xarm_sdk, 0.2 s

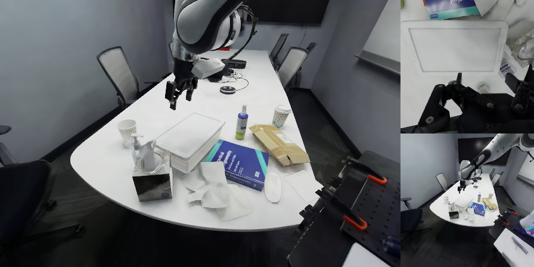R 695 209 265, 16 5 -99, -31 95 0, 87. Camera 209 520 537, 63 -53 -57, -63 -78 3
arm.set_servo_cartesian([694.5, 208.6, 264.5, -180.0, 9.6, -161.7])
arm.set_gripper_position(842)

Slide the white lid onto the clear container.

arm.set_servo_cartesian([694.2, 209.8, 266.8, -180.3, 10.0, -161.4])
arm.set_gripper_position(846)
